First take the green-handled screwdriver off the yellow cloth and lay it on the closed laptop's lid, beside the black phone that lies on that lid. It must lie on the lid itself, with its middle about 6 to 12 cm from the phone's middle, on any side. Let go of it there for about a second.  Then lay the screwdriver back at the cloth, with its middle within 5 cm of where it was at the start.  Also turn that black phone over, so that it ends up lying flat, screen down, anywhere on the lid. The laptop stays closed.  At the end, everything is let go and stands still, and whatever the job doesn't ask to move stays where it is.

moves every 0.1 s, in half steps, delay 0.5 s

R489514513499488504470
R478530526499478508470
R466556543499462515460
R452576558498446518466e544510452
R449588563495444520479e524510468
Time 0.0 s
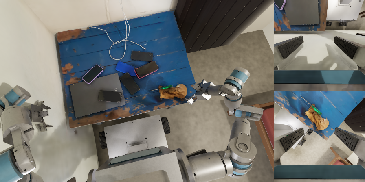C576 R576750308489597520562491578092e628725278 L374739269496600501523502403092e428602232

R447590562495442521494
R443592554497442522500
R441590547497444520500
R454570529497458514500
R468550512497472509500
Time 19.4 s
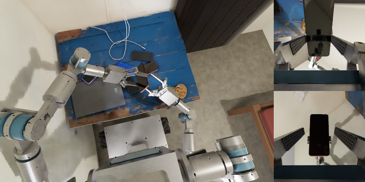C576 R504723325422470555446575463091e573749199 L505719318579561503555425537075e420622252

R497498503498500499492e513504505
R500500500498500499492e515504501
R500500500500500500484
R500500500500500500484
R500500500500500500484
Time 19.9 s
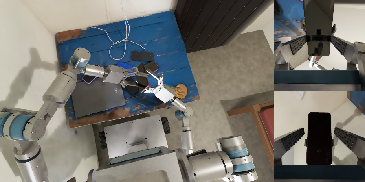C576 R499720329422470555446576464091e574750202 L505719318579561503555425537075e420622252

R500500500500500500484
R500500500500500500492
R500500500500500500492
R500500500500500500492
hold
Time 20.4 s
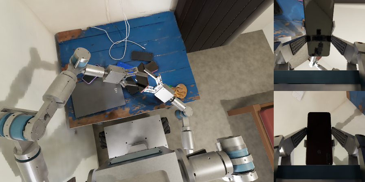C576 R498720329422471555446575463075e575751202 L505719318579561503555425537075e420622252

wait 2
L500500500500498500519
L500500500500498500519
L496496501500500500516
L494496500e475500504
Re520504503 L477484498e461490497
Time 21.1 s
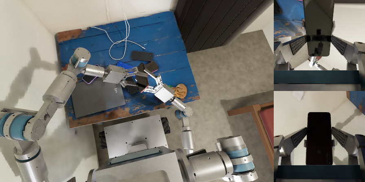C576 R498720329422471555446575463075e575751202 L505719318579561503555425537075e420622252

Re522506503 L458470500
R486512497511494491490 L421452502500500513500
R473520493520488484490 L393444503499500527500
R453536490536480470490 L378442509500500538500
R438548485548472459490 L375450512500500542500
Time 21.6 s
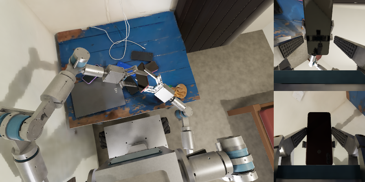C576 R498721329422471555446575463075e576751203 L504718318580560504555425537091e418620251

R435554486551470456490 L374456516499502544500
R436554488553472457490 L373462517499502544500
R436556488553470457490 L373468519499500544500
R436558488552470454490 L373472519499500544500
R439558492554472455490 L402482515499500534500
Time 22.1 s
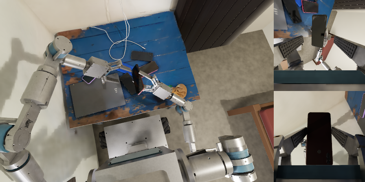C576 R491727327412475540463589474075e582754215 L479706320565576503569439539091e416613245

R439562492554472455490 L430488512498500523500e522536527
R441562492554472455490 L466496505498500512500e523526519
R441562492554472455490 L496500501
R443564493554472455490
R443562493556470456490
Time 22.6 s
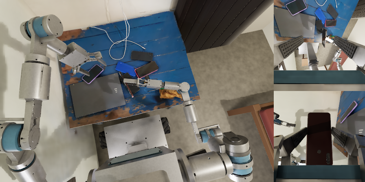C576 R473742323400503507505598518075e588753245 L446696325531595502588470538091e422615246

R445564494556470456490
R447566494553472457490
R448568497553472457490 Le513504500
R450570497556470456490 Le515504501
R451576496550472460490
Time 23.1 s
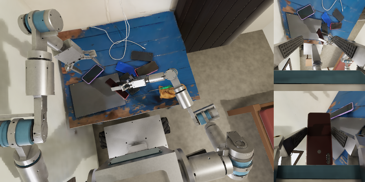C576 R456759319411545492529570566075e581743268 L439695326523597501590478539091e425619250

R451582496543476466490e414468487
R463578498523488483490e443492474
R472570496506496496490
R489554502
R495536502
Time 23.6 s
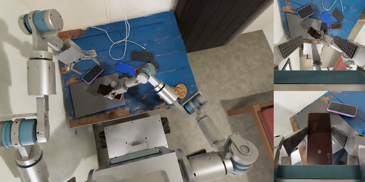C576 R442777316438579502524517595075e564731280 L439696326524597501589478539091e426620250

R500524506
R502518507
R504512508
R504506506
R504504508
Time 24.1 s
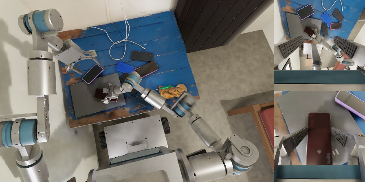C576 R435794315448585508517501598075e552728276 L439696326524597501589478539091e426620250

R506504508
R506506508
R504506508
R502502505
R503502503
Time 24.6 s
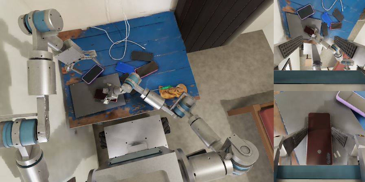C576 R434796315448585508517501599075e551729275 L439696326524597501589478539091e426620250

hold
hold
hold
R500500500500500500518
R502498501500500500518
R502496501500500500515
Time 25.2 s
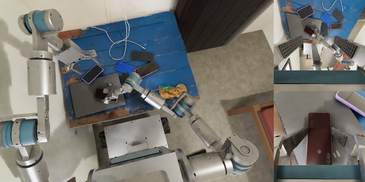C576 R434797315448585509517501598075e552729275 L439696326524597501589478539091e426620250

R504494499500500500505
R513478498
R522464497
R540440495
R553418493
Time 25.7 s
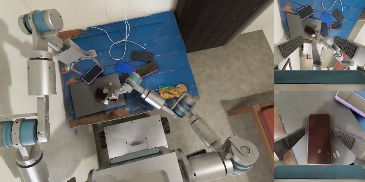C576 R434796316447585509517500599089e552729276 L439696326524597501589478539091e426620250

R546432497
R532454498e515506501
R516478497e504506495
R505496498
hold
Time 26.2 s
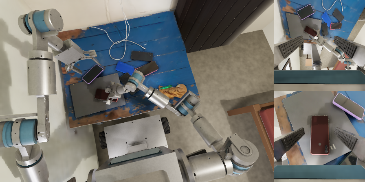C576 R440786314447584509517500599091e557730278 L439696326524597501589478539091e426620250

hold
hold
hold
hold
hold
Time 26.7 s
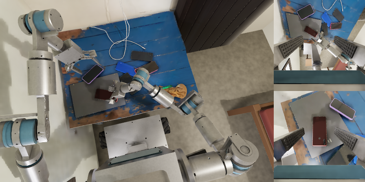C576 R446777313447584509517500599091e560730279 L439696326524597501589478539091e426620250

hold
hold
hold
hold
hold
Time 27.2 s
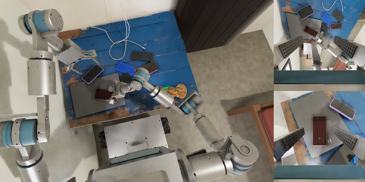C576 R446777313447584509517500599091e560730279 L439696326524597501589478539091e426620250

hold
hold
hold
hold
hold
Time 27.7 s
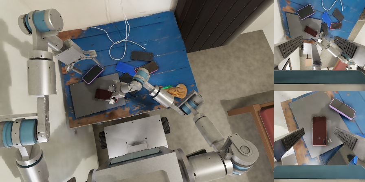C576 R446777313447584509517500599091e560730279 L439696326524597501589478539091e426620250

done
